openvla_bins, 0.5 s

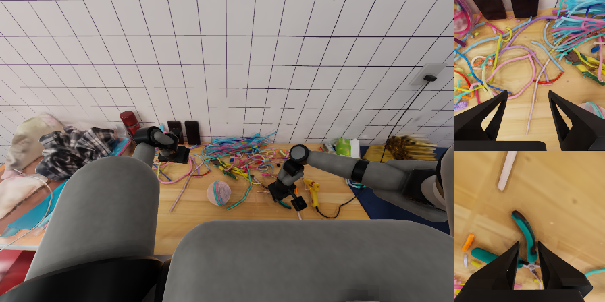R 233 214 655, 5 76 65, -89 33 -31, 34. L -218 38 663, 3 34 94, 100 7 -6, 74. Base. Camera 631, -1 -70 -71

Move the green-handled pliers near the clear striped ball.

127 128 128 127 126 129 0 128 128 128 128 128 128 212 128 128 128
